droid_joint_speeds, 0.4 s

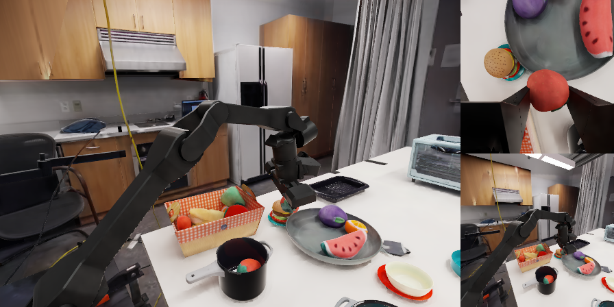R joints 14 137 128 -66 -3 28, 510 134 133, 24 11 -97, -22 -96 -17, 36. Camera 136 -315 429, 39 88 -26, 91 -42 -4

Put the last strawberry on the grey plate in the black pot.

[-0.05, -0.41, -0.59, -0.65, 0.05, -0.83, 1.00]
